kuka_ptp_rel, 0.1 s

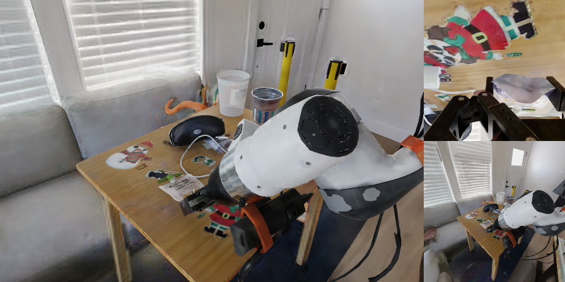R joints -26 5 56 -127 -61 145 94, 579 255 46, 61 -17 -78, 29 96 3, 63. Camera 328 586 445, 48 -70 -52, -82 -57 1

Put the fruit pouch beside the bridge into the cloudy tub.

PTP_REL {A1 -0.01, A2 -0.19, A3 -0.16, A4 -0.24, A5 0.33, A6 0.43, A7 -0.19}
GRIP(22.8)
